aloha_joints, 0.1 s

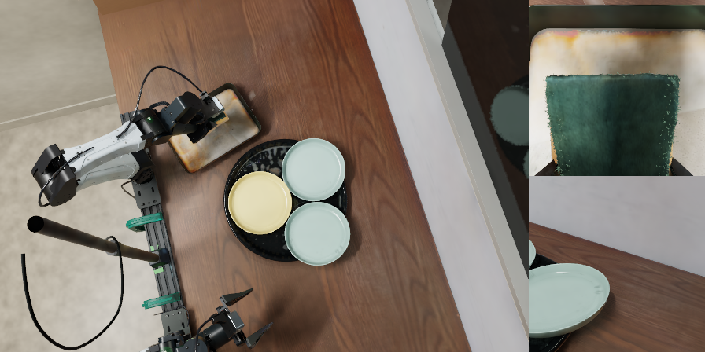R joints 1 0 1 -3 -17 -11, 236 -198 194, 96 29 -4, 29 -94 19, 91. L joints 18 50 27 -30 -1 2, 231 335 111, 56 22 -80, 32 -95 -4, 43. Camera 266 -142 1458, 5 20 -98, 97 -26 0
[0.321, 0.871, 0.479, -0.531, -0.015, 0.030, 0.47, 0.013, -0.007, 0.014, -0.058, -0.297, -0.193, 1.00]

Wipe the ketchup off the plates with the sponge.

[0.394, 0.855, 0.461, -0.565, 0.067, 0.091, 0.00, 0.013, -0.007, 0.014, -0.058, -0.297, -0.193, 1.00]
